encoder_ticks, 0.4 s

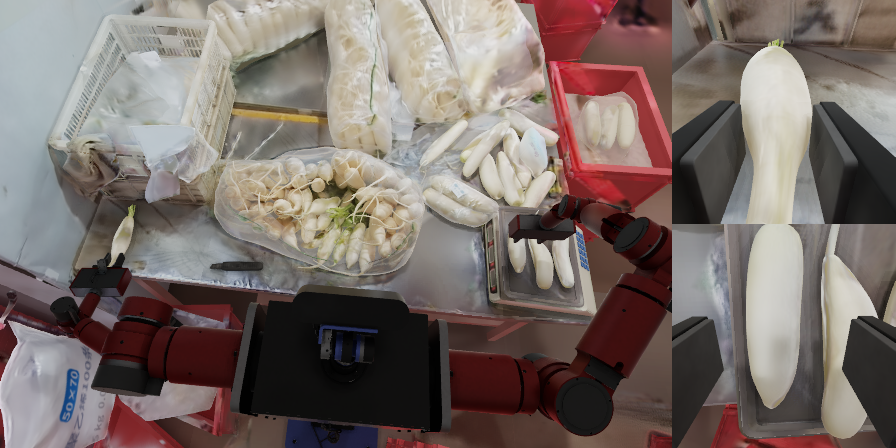R joints 22 62 88 68 -18 31 -13, 465 -542 215, 17 -11 -98, -2 -99 11, 59. L joints -86 -73 25 -69 -80 61 86, 342 779 56, 92 9 -37, 9 -100 0, 31. Camera -104 13 1317, 45 3 -89, 9 -100 1
2301,2748,3047,2821,1841,2405,1901,59,1071,1216,2336,1258,1140,2742,3022,31

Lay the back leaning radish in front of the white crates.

2301,2748,3047,2821,1841,2405,1901,57,1067,1220,2337,1285,1130,2738,3045,0
